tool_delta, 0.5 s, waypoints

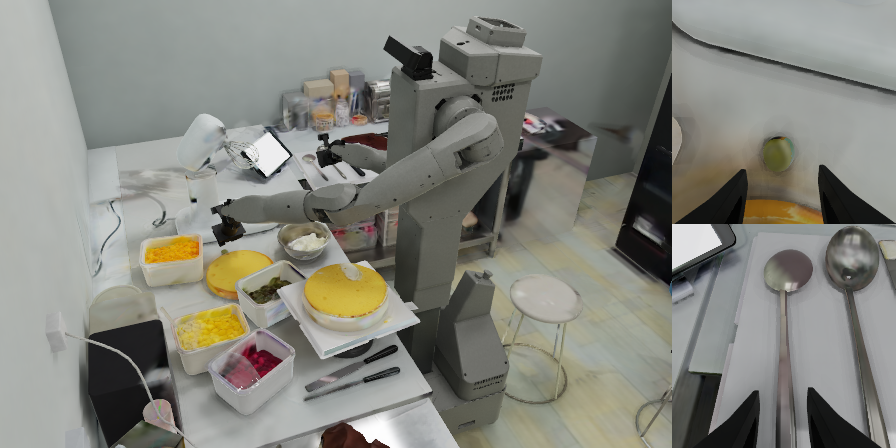R -58 1239 2295, -32 63 70, 91 0 42, 29. L -398 1261 1731, -27 88 40, 82 0 58, 44. Camera 1321, 0 56 83, 100 0 0

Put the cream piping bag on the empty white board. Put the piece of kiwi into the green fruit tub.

R453437441539495468501 L502500499500500500501
